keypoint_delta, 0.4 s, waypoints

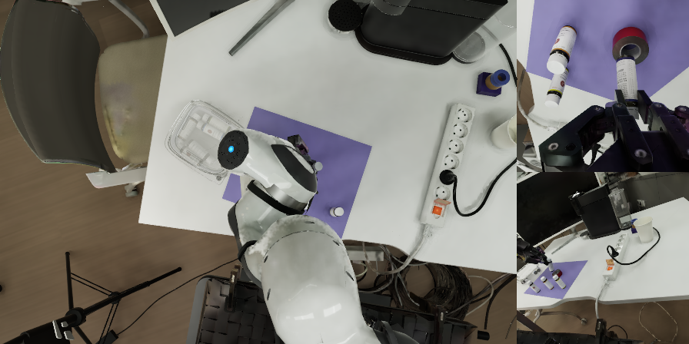R 115 1048 117, 48 87 1, -11 5 99, 22. Camera 1159, -1 99 10, 100 1 0

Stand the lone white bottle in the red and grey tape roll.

R496515502500500532505495490
